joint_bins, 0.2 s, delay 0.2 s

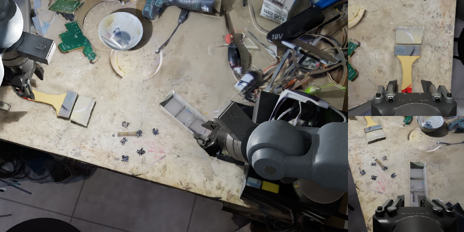R joints -14 35 -57 112 76 -30 32, 433 -114 92, 48 28 -83, 57 -82 5, 27. L joints -7 -68 47 -40 22 -9 74, 632 235 80, 2 3 -100, -88 48 0, 52. Camera 110 22 1082, 35 -8 -93, -23 -97 0

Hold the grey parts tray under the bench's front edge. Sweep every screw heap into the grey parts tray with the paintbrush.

125 137 125 115 124 133 126 65 131 121 131 142 131 124 120 128
